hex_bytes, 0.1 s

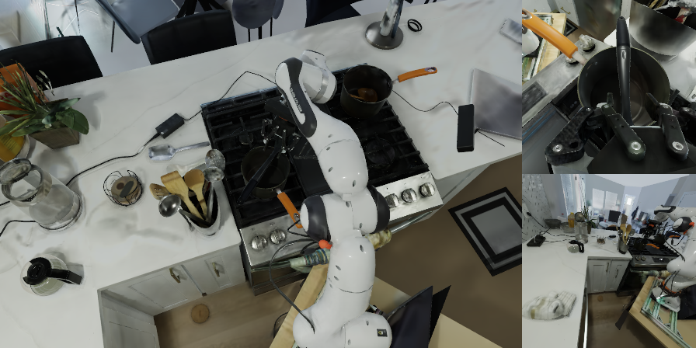R 36 1055 639, -36 75 -55, -85 -2 53, 47. Camera 1236, 0 89 46, 100 0 0

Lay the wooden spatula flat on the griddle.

8A080879E83876078E743
